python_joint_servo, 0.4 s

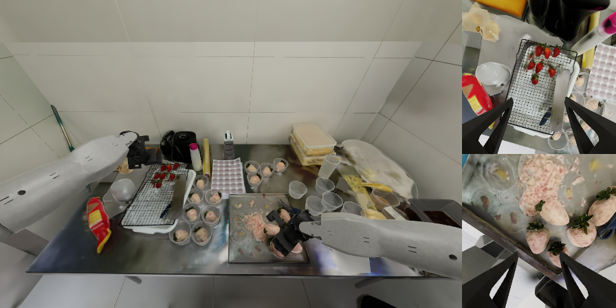R joints -61 -57 98 118 -105 -49 -43, 412 -147 93, 14 11 -98, 64 -77 0, 72. L joints 60 65 -66 -89 126 44 -56, 681 450 269, 41 11 -91, 26 -97 0, 89. Torso joints -176. Base. Camera 151 61 780, 77 1 -64, 1 -100 0
right.servo_j([-1.069, -0.995, 1.712, 2.064, -1.829, -0.859, -0.754])
right.gripper.move(0.072)
left.servo_j([1.044, 1.140, -1.146, -1.552, 2.206, 0.776, -0.971])
left.gripper.move(0.089)
torso.move(-0.176)
base.move(0.000, 0.000, 0.000)

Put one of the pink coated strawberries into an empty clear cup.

right.servo_j([-1.041, -0.956, 1.742, 1.985, -1.688, -0.859, -0.638])
right.gripper.move(0.073)
